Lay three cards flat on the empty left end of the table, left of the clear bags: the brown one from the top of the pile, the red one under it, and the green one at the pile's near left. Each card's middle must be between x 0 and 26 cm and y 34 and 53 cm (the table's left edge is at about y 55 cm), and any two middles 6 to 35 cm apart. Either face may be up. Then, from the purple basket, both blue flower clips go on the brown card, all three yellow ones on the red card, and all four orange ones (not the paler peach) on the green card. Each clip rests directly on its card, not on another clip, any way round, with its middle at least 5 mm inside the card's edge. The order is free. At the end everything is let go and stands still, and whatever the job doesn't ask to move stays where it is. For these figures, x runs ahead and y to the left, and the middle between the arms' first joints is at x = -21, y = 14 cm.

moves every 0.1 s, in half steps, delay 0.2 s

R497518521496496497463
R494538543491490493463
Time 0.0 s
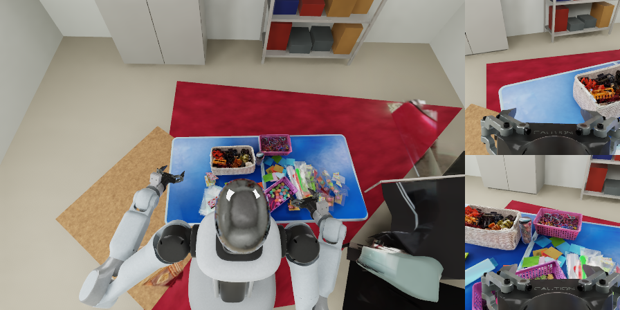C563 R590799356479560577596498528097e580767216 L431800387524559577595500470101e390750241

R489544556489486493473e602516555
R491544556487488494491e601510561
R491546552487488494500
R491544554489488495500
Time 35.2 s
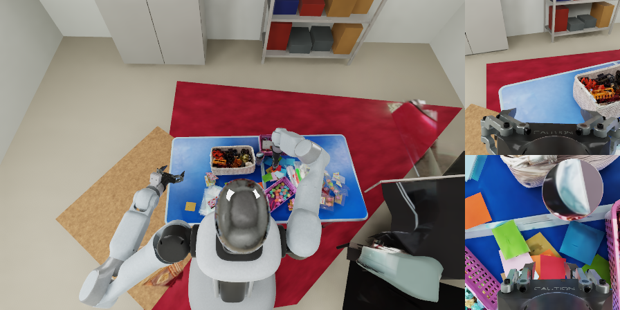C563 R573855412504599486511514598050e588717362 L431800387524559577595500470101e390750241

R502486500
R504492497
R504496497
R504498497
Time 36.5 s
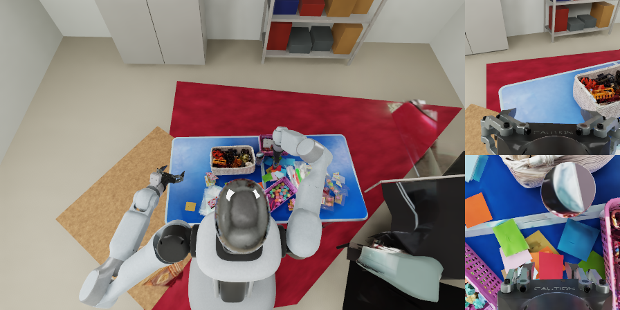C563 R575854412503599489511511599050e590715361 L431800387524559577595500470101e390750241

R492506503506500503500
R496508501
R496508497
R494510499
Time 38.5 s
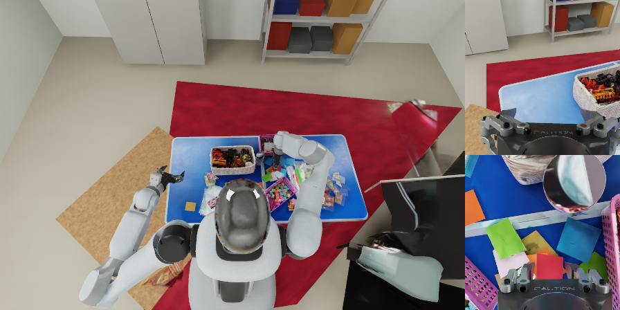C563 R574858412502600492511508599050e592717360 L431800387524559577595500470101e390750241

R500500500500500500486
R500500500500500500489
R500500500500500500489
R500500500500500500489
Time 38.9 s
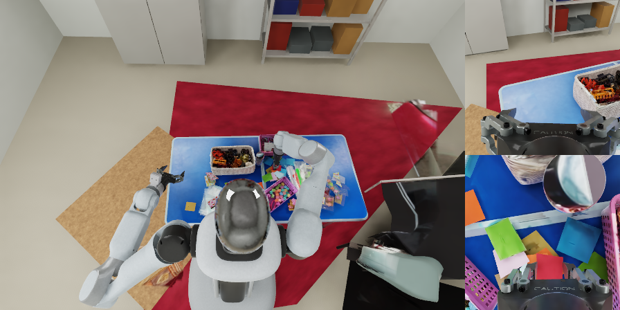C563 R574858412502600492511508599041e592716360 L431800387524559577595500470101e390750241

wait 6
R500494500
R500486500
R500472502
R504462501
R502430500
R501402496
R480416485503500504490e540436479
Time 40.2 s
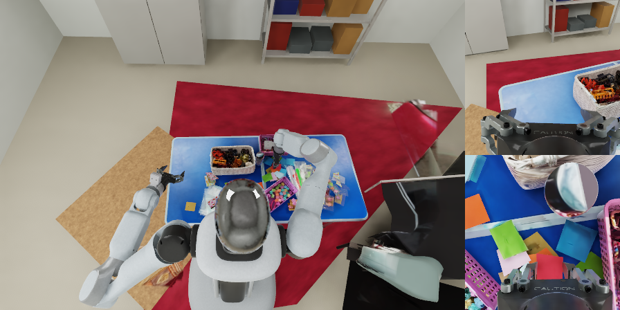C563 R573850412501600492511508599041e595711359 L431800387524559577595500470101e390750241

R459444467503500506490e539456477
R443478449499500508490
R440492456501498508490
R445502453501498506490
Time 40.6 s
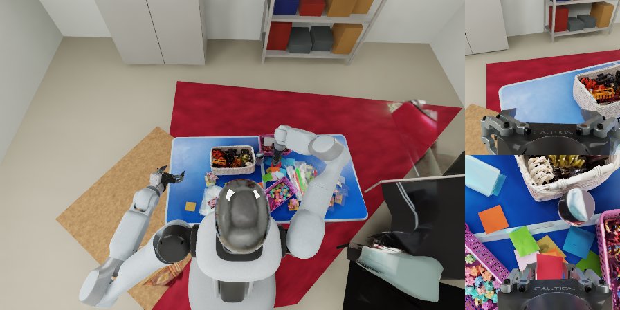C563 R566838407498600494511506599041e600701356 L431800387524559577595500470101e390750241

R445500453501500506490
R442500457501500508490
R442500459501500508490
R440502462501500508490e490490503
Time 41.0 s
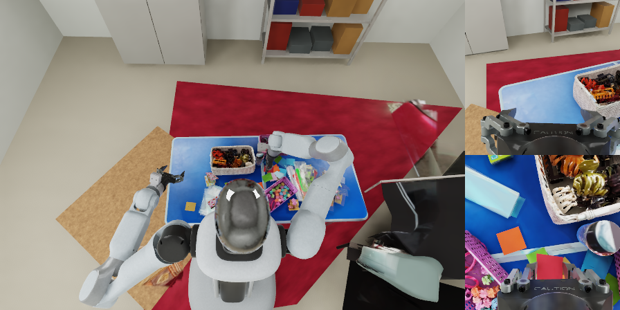C563 R554838399493600495511505599041e602700355 L431800387524559577595500470101e390750241

R440504460499498508490e485490508
R441502467501496506490
R438502474503498508490
R434504472501500508490
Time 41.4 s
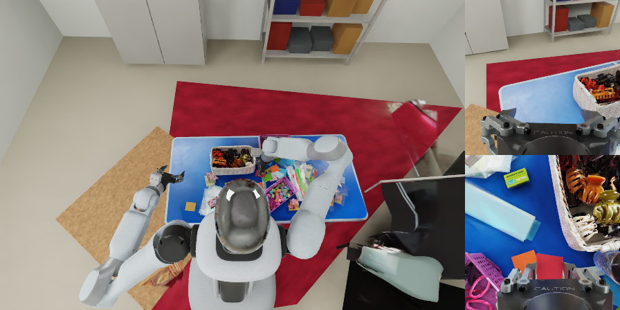C563 R542839393488599497510505599041e600700356 L431800387524559577595500470101e390750241

R434506472499500506490e470500514
R433504479501498506490e460496519
R437504484503498506490
R438504488501500506490
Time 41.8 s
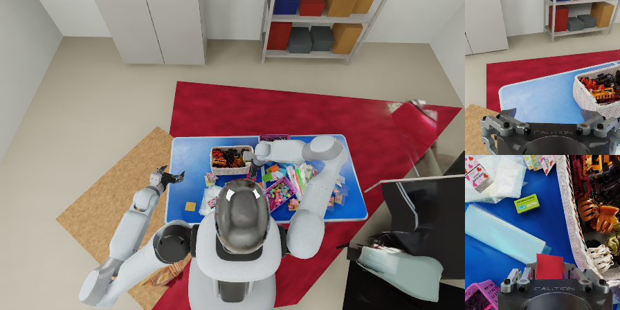C563 R527840388482598498510504599041e596701358 L431800387524559577595500470101e390750241

R432506487501498506490e460506517
R430506493501498506490e454504518
R437506496503500504490
R437506500503500506490
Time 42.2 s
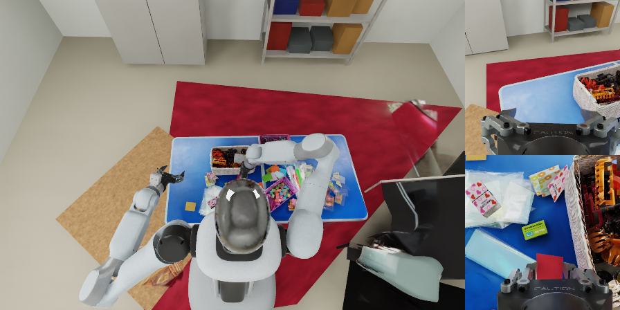C563 R512841386477597499509503600041e588703361 L431800387524559577595500470101e390750241

R433506495501500506490
R433506499501500506490
R433504497501500506490
R433504499503500506490
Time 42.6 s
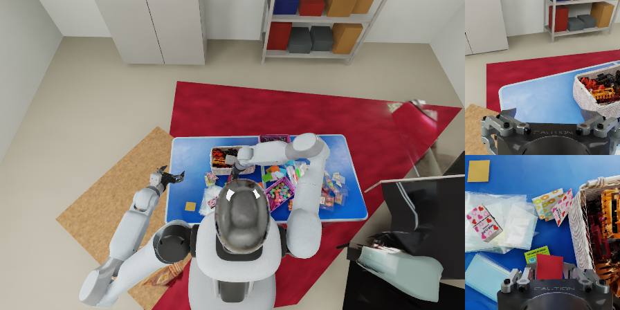C563 R499841385473596499509503600041e582706364 L431800387524559577595500470101e390750241

R433506499e457516510
R433506497501500504490
R434504501501500506490
R436506501503500506490
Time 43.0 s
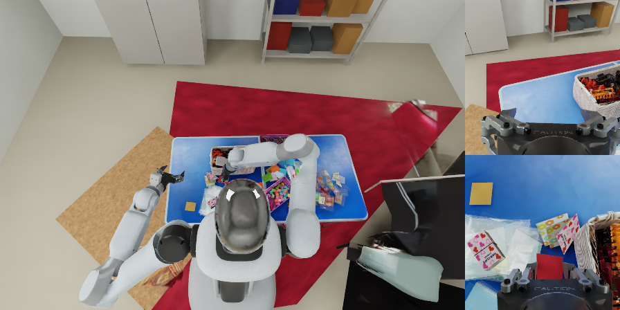C563 R485842384470595501509502600041e574711365 L431800387524559577595500470101e390750241

R432504501503500506490
R431504499501500508490
R434504503503500508490
R434504503503500508490
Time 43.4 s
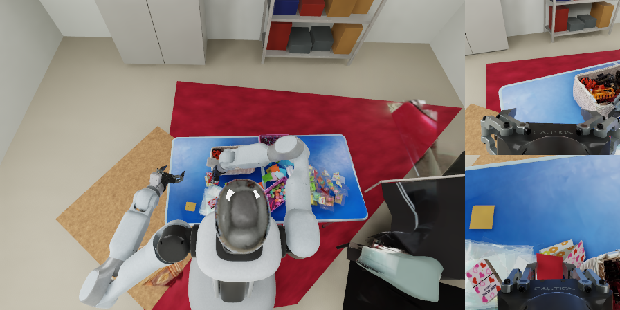C563 R469843384465593502508501600041e565716366 L431800387524559577595500470101e390750241

R430502503501500510490e477544497
R460502505e494534497
R470510502501502504490
R464512505
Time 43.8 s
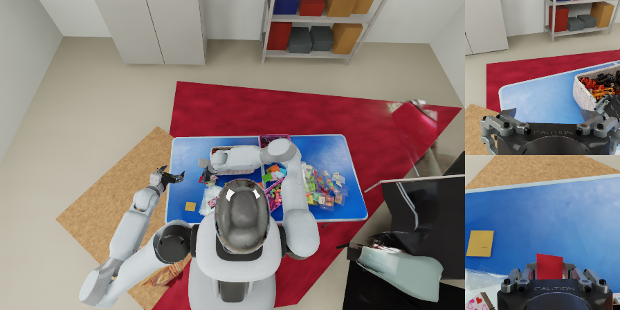C563 R458844384460591503508500600041e560723365 L431800387524559577595500470101e390750241

R460510501501500504490
R478506503
R490514503
R492518503
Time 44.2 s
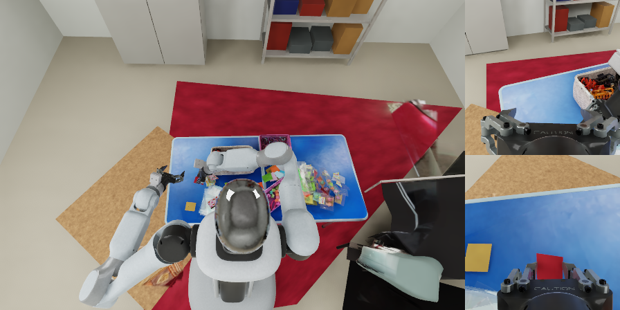C563 R451845384458590504508500600041e558729364 L431800387524559577595500470101e390750241

R492520499
R494516501
R496512503
R498512502
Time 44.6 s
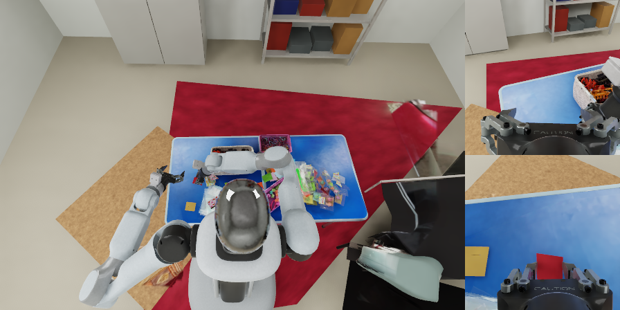C563 R449848384458590504508500600041e558735363 L431800387524559577595500470101e390750241

R498512502
R498512500
R498510502
R500506502
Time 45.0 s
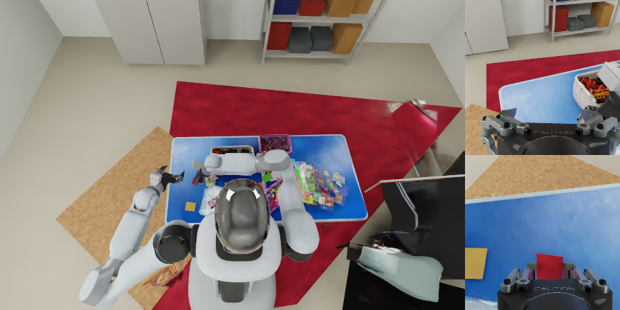C563 R448851384458590504508500600041e558740361 L431800387524559577595500470101e390750241

R502504502
R503502504
R504502501
R504502501
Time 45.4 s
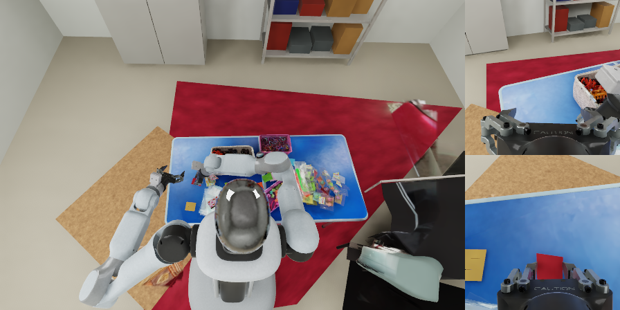C563 R448851384457590504508500600041e558742360 L431800387524559577595500470101e390750241

R504502501
R504502501
R504502501
hold
hold
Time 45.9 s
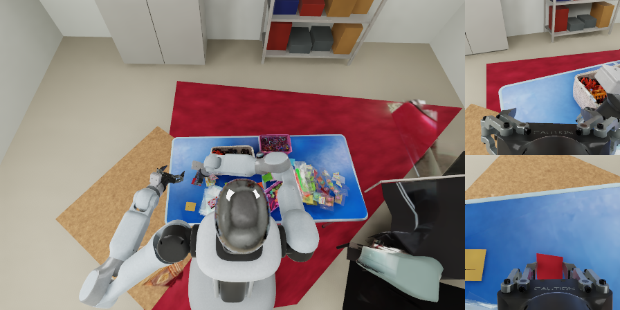C563 R448851385458591504509500600041e558743360 L431800387524559577595500470101e390750241

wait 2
R500504500
R500508500
R498510500
R496508501
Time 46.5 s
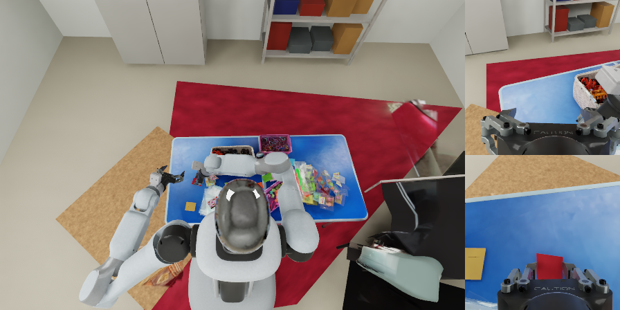C563 R448852385458591504508500600041e558744360 L431800387524559577595500470101e390750241

R498508500e500506498
R498508502
R498508502
R498508500
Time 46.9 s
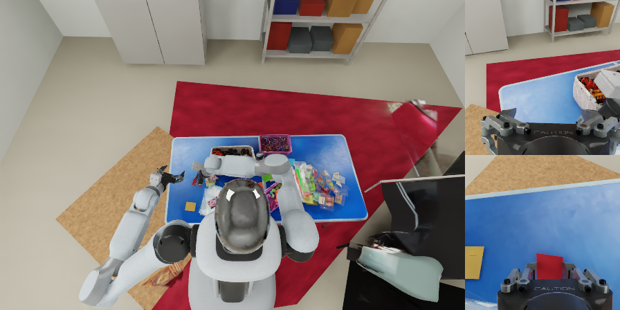C563 R448854385458591504508500600041e559746359 L431800387524559577595500470101e390750241

R498508500
R496506501
R498506500
R500500500
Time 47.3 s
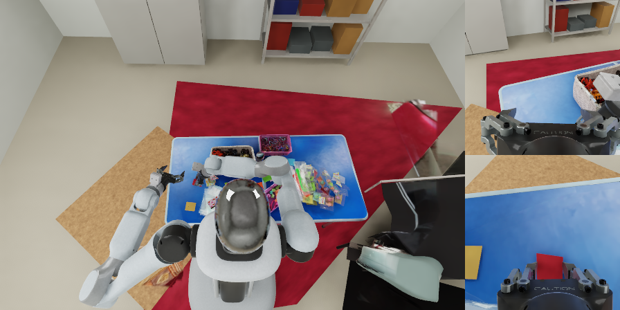C563 R448856385458591504508500600041e559748358 L431800387524559577595500470101e390750241

R500500500
hold
hold
R500500500500500500514
R500500500500500500511
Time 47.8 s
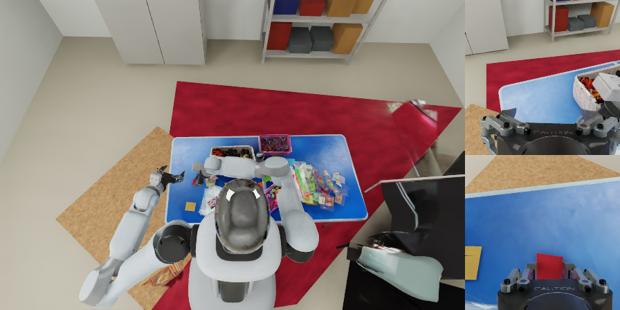C563 R448856385458591504509500600041e559749357 L431800387524559577595500470101e390750241

R500500500500500500508
hold
hold
hold
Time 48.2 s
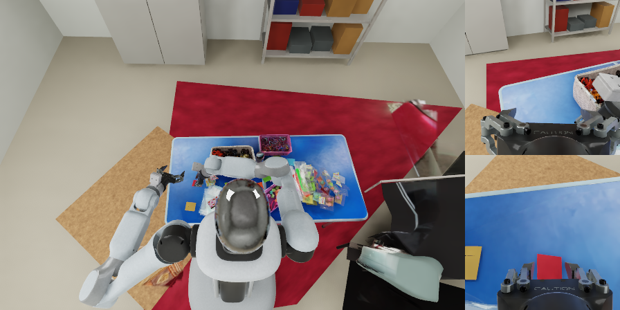C563 R448856385458591504509500600050e560748357 L431800387524559577595500470101e390750241

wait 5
R524462499500498500507
R548426498500498498507
R557424503503494496505
R554444495503490492500
R561462492503488490500e524414525
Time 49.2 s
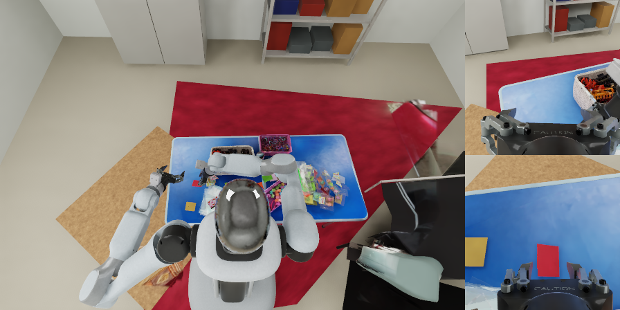C563 R456846385459591503507499600056e567741360 L431800387524559577595500470101e390750241

R565464501505488489500
R566470499502490488500
R566476497500490488500
R568482499501490490500
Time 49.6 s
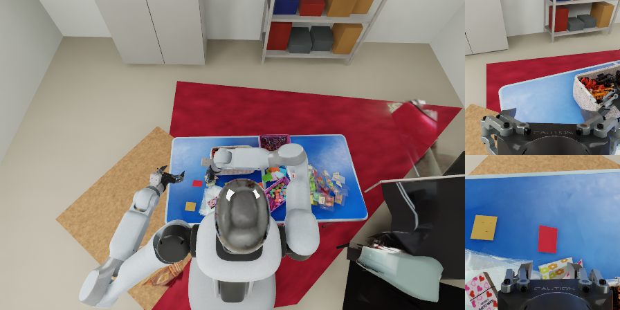C563 R471839384468595501499498600057e574725364 L431800387524559577595500470101e390750241

R571486503503490490500e519430504
R569492501503490490500e511428505
R571492505503490490500
R573498500501492492500
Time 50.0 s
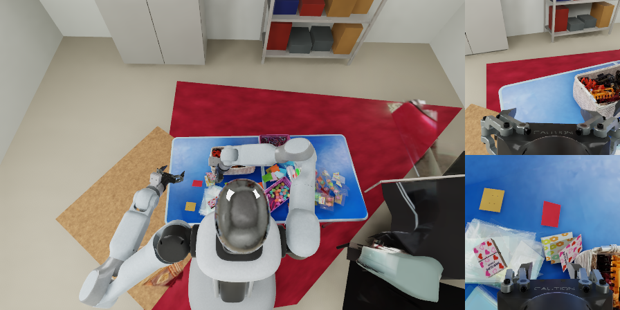C563 R484837384474597501493497600057e578716364 L431800387524559577595500470101e390750241

R573502504503492492500
R569504501503490490500e508454497
R569502501501490490500e502452498
R571500505501492490500
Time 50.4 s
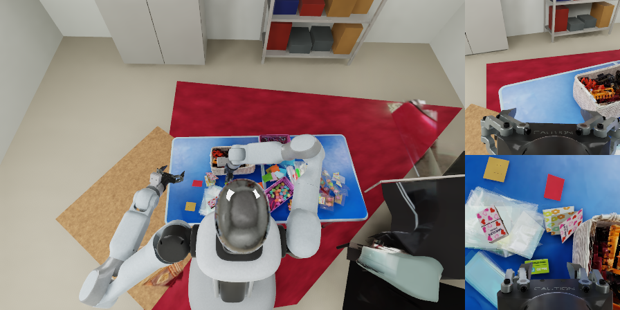C563 R499837385480598500487497599057e582708364 L431800387524559577595500470101e390750241

R571504505503492490500
R571504503503492492500
R569502501501492492500
R573504504499494492500e513472492
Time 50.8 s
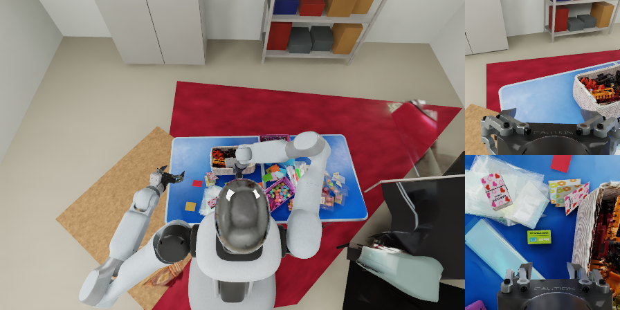C563 R513838386487599501480497598057e584701362 L431800387524559577595500470101e390750241

R569504505501494492500
R574504508503492492500
R569504505501492492500
R571504507501492490500
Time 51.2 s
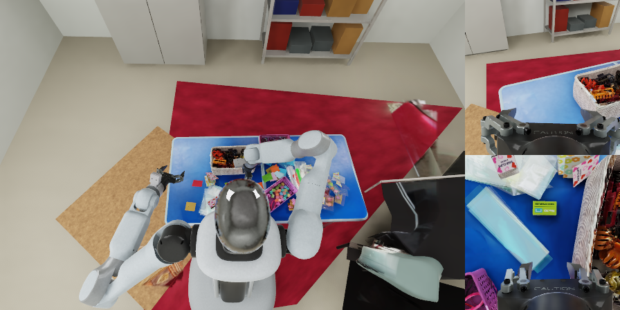C563 R528839387493600501475497597057e588696361 L431800387524559577595500470101e390750241

R570504509501492490500
R570506511500490488500
R571506515502490488500
R568508523502490488500
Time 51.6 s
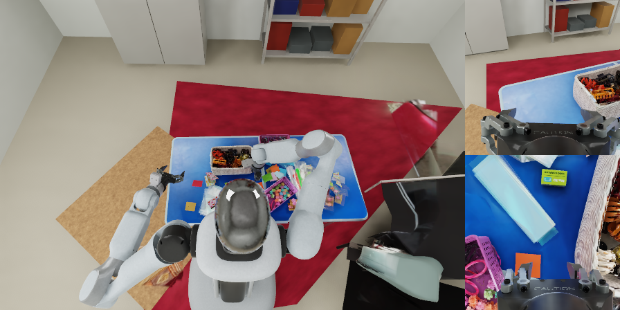C563 R542841388501600501468499595057e590694360 L431800387524559577595500470101e390750241

R566512524502490488500
R539508517503494492500
R528516510501496494500
R528526512499494496500
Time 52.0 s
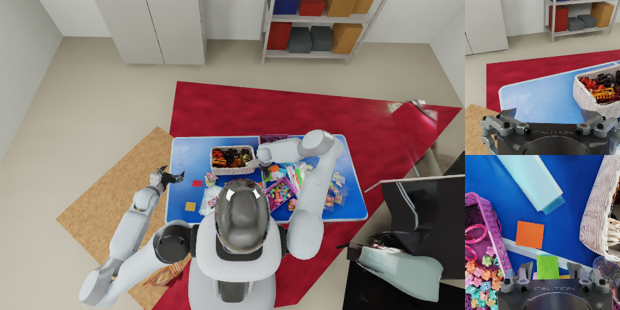C563 R554843392508600503463500593057e590694360 L431800387524559577595500470101e390750241

R534530510499496496500e506528503
R519518506e508520501
R506516503
R503518504
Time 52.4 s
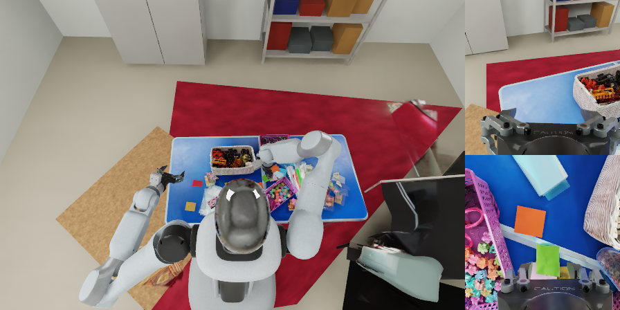C563 R560847394511599504460501592057e589696360 L431800387524559577595500470101e390750241

R504520501
R504518501
R504514503
R502512502
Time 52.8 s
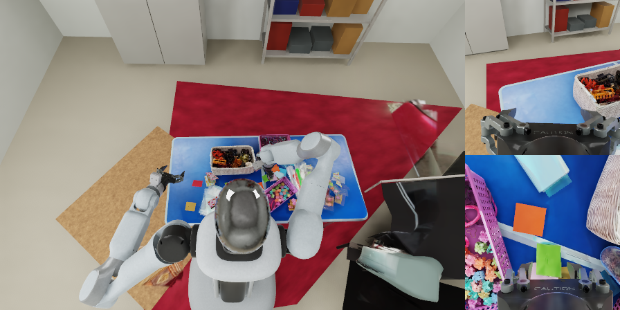C563 R561851394511599504460501592057e590700361 L431800387524559577595500470101e390750241

R502512502
R502512502
R504512501e508516499
R502508500e508514499
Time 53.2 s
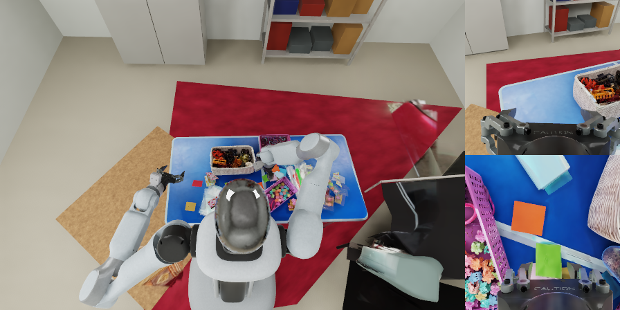C563 R561853395511599504460501592057e590702361 L431800387524559577595500470101e390750241

hold
hold
hold
hold
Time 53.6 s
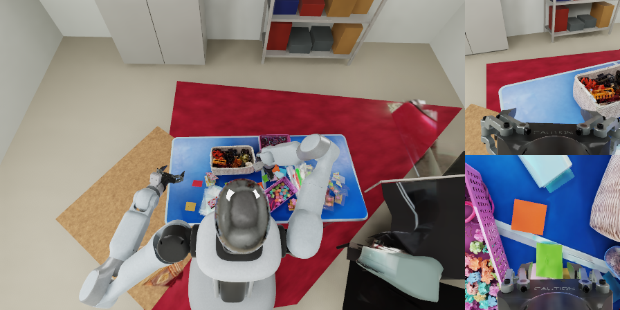C563 R562854395511599504460501592057e591703361 L431800387524559577595500470101e390750241

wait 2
R500504502
R500508500
R500512500500498500500
R500508500
R500508500
R500510500
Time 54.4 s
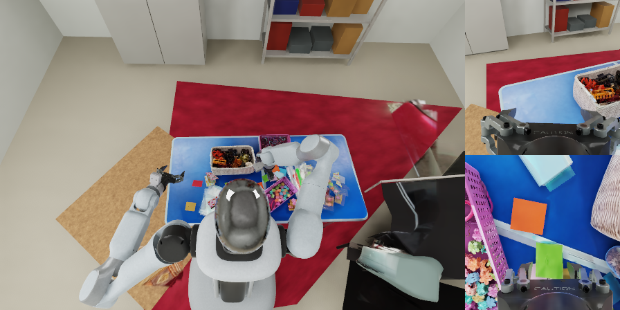C563 R562856395511599504460501592057e591704361 L431800387524559577595500470101e390750241

R500512498
R500508500
R500508500
R500510500
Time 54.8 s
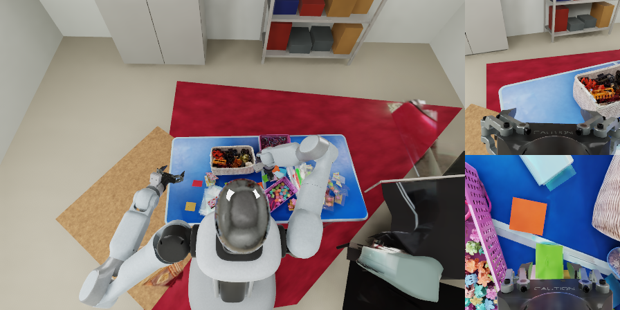C563 R562857395511599504460501592057e591706361 L431800387524559577595500470101e390750241

R500510498e508512497
R500510500e508512497
R500510500
R500508500
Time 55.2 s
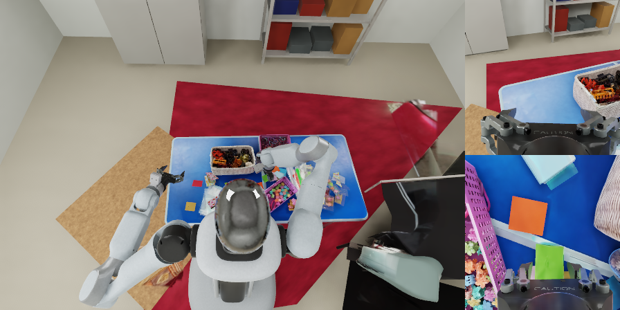C563 R562859395511599504459501591057e591707361 L431800387524559577595500470101e390750241

R498508500
R498504500
R500500500
hold
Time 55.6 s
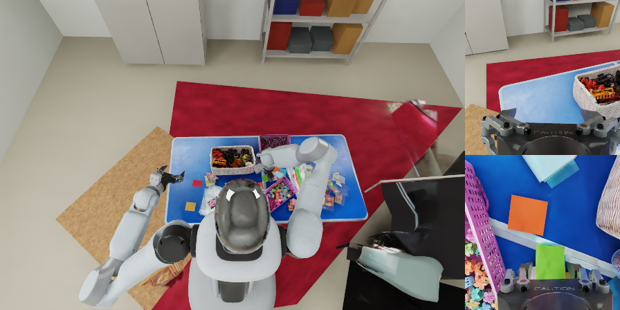C563 R563860395511599504460501592057e591709361 L431800387524559577595500470101e390750241

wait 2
R500500500500500500478
R500500500500500500478
R500500498500500500484
R501502496500500500490
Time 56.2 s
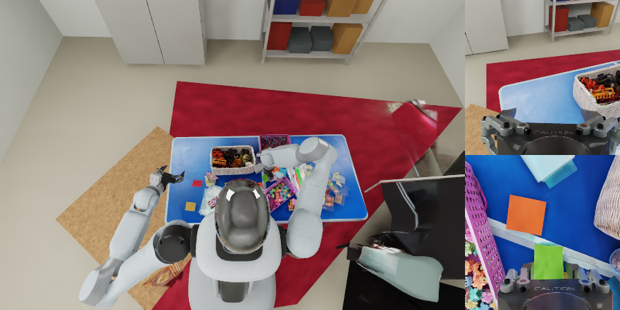C563 R563860395511599504460500591045e591709361 L431800387524559577595500470101e390750241

R502502498500500500490
R500500498498500500490
hold
hold
hold
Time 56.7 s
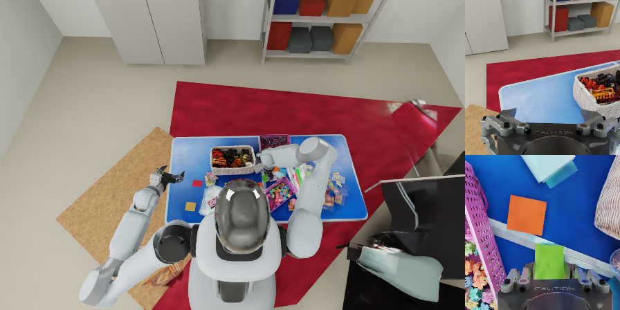C563 R563860395510599504459501591046e591708361 L431800387524559577595500470101e390750241

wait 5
R500494500
R500488500
R500472500
R499460504
R497426504
R492398501
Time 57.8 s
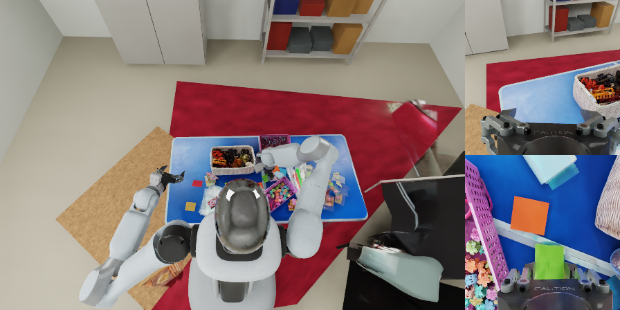C563 R563856395511599503459501591046e592704360 L431800387524559577595500470101e390750241

R467414496503504504490
R444446485501508508490e520476487
R453474482499504506490e515496492
R450488486501506508490
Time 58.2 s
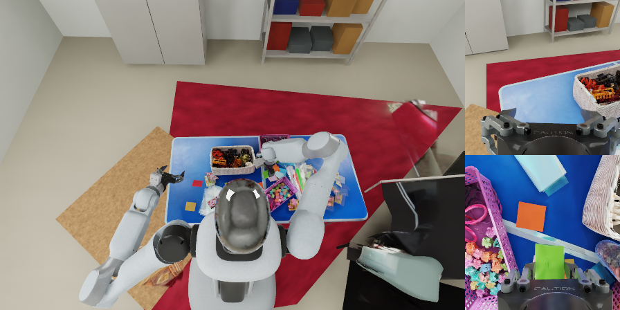C563 R557840392509600503463501593046e595695358 L431800387524559577595500470101e390750241

R437496482499508510490
R424500476498510514490
R427502479500510512490
R425502480500508512490
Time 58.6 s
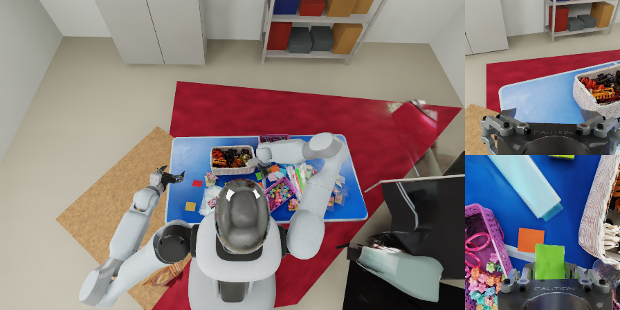C563 R545840389502600501470499595046e596697358 L431800387524559577595500470101e390750241

R423500480499508510490
R425500482499508510490e472508514
R423502482499506510490e466504515
R429502483501504508490
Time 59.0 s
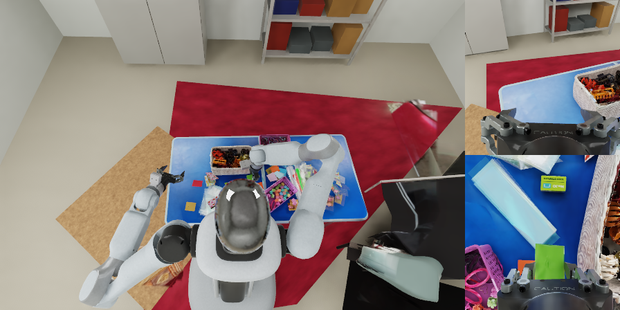C563 R531841385495600501476498597046e593701359 L431800387524559577595500470101e390750241

R427502483501506508490
R425502482499506508490
R423502484499506508490e459510513
R426502488499506508490e457508514
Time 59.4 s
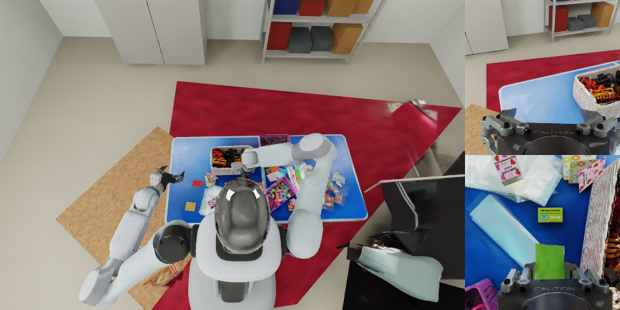C563 R517842381490599501480497598046e587704362 L431800387524559577595500470101e390750241

R430502489501506508490
R430502489501508508490
R425502484499508508490
R423500486499508508490e459512509
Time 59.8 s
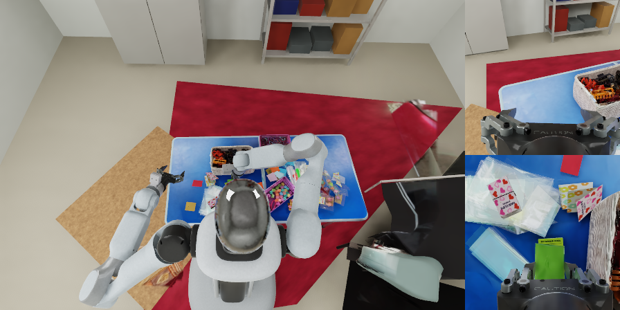C563 R503843378485599501486497599046e580707364 L431800387524559577595500470101e390750241

R426502488499506508490e455508508
R428502489501504508490
R430504489501506508490
R425502486499508508490
